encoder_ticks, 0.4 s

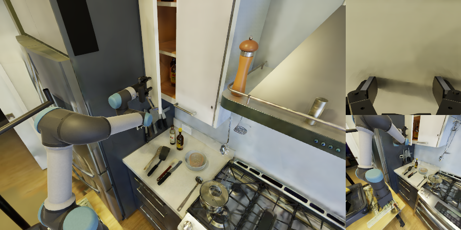R joints -159 -67 94 -207 -104 -270, 682 336 664, 99 12 0, 0 0 -100, 60. Camera 26 -485 1154, 59 56 -58, 68 -73 0
234,1288,3115,-309,867,-1025,60

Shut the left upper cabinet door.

215,1309,3084,-299,892,-1025,60
